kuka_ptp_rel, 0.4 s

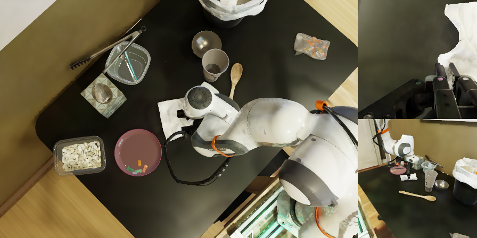R joints -4 26 8 -136 -14 162 50, 501 50 72, 2 -1 -100, 56 83 0, 9. Camera 386 238 1326, 11 -11 -99, -67 -74 0

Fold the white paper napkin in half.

PTP_REL {A1 0.16, A2 -8.60, A3 2.23, A4 1.56, A5 6.22, A6 -10.23, A7 -3.14}
GRIP(0.3)
